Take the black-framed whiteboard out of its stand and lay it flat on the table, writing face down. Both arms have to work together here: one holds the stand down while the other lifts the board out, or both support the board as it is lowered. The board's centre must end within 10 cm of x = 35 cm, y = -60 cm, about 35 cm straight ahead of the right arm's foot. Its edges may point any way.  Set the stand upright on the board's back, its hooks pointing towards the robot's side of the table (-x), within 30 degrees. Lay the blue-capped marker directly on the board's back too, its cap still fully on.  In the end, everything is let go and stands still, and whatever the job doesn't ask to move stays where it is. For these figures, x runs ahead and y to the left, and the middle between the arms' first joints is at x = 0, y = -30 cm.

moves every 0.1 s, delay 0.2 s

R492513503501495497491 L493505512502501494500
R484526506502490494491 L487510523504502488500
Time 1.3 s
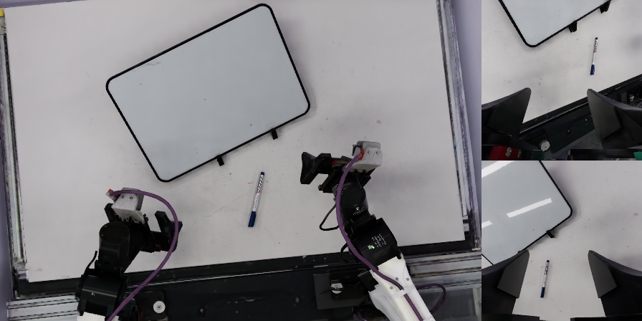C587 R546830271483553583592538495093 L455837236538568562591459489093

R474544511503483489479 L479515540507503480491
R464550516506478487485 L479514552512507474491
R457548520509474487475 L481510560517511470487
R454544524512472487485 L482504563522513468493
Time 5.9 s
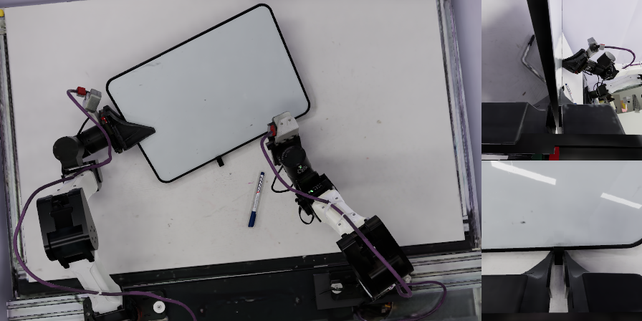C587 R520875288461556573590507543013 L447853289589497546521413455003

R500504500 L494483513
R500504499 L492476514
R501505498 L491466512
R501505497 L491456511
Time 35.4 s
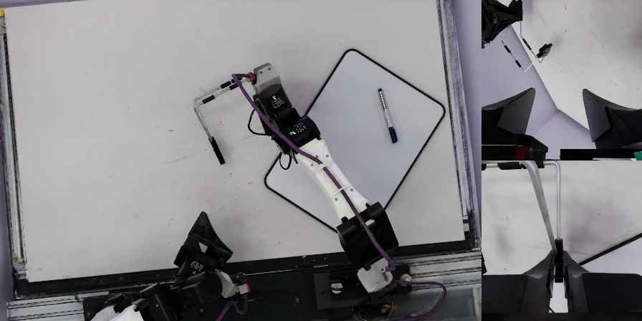C587 R517863297474587542591507542013 L477843231536568564467573440078

R568485470503513501490
R570475475507514503490
R569476476508514503490
R568484473507513502490
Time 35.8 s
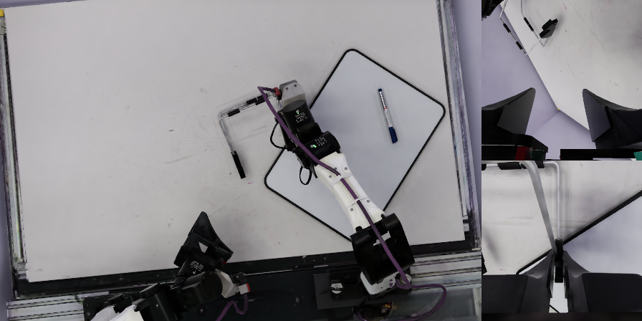C587 R537867285481590539595506531013 L477843231536568564467573440078

R568490469505512501490
R569493467504511500490
R569493467504510500490
R563498469503508499490
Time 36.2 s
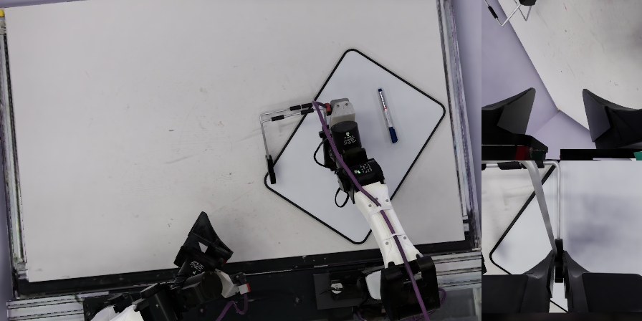C587 R560864275487588545599508513013 L477843231536568564467573440078

R557504469502506499490
R540517474
R526527479
R512529489501495499490
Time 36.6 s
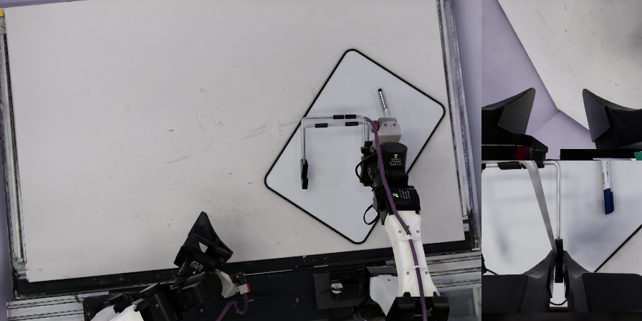C587 R581866265494588548600508498013 L477843231536568564467573440078

R505525497503495499490
R502517503503495499490
R502512505503496499490
R502506504503497499490
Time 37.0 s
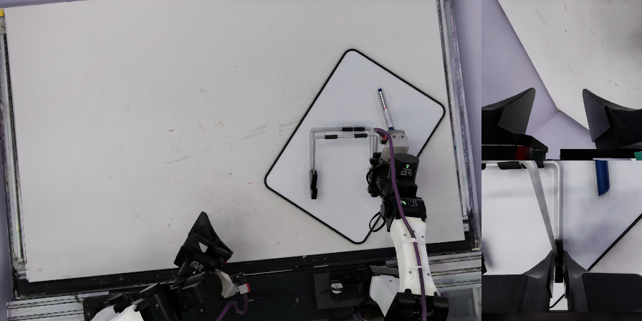C587 R583873262493588547600508500013 L477843231536568564467573440078

R501505501502498499490
R502505499
R503504498
R503504498
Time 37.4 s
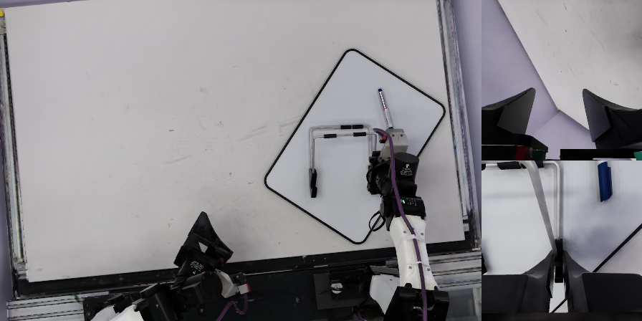C587 R582873263492587549600509502013 L477843231536568564467573440078

R503504497
R503504497500499498514
R503503497499499498512
R503503497499499498510
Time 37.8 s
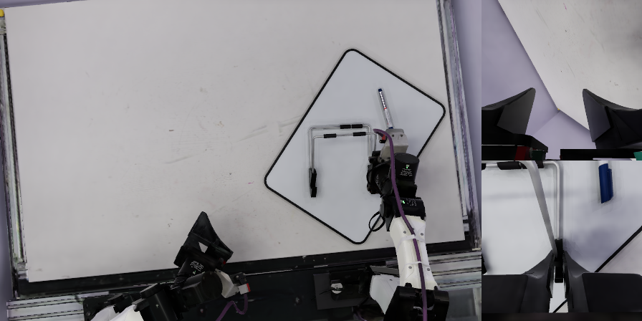C587 R582874264491586550600509502013 L477843231536568564467573440078

R502501498
R502500499
hold
R501496496499500500509
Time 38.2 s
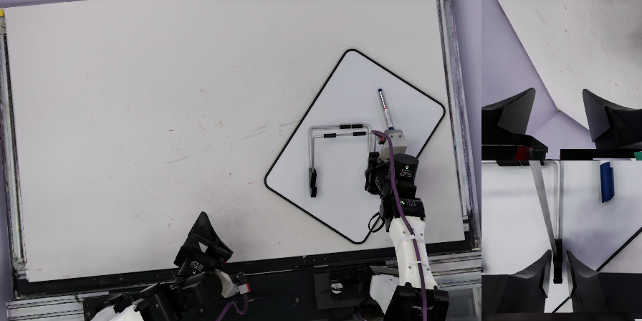C587 R583874263492586550600508504024 L477843231536568564467573440078

R501491493499500500509
R502479487499500500513
R502468481499500500507
R505452474499500500513
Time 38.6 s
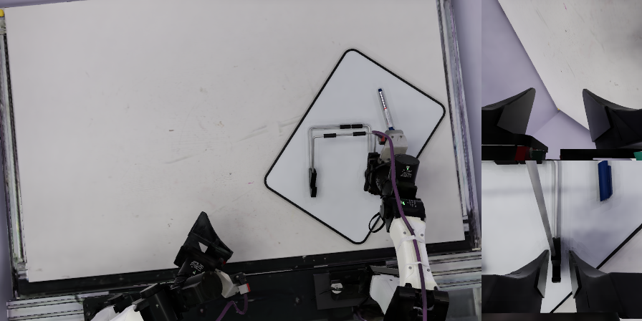C587 R583873262492587549600507503034 L477843231536568564467573440078

R507442469499500501509
R508435468498499501527
R506436464496498502521
R499452468494497504528
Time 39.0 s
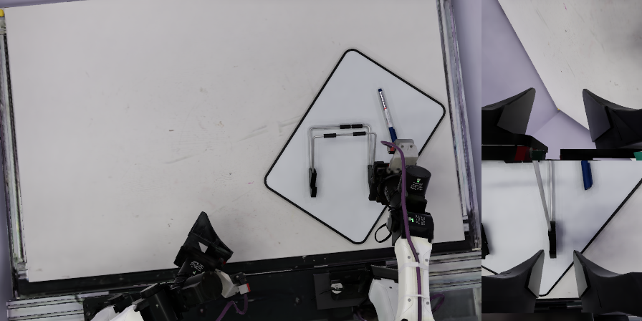C587 R588857256497584554600504500052 L477843231536568564467573440078

R495466472493496505514
R491483479493496505510
R490490486494496504500
R491493492497497504500
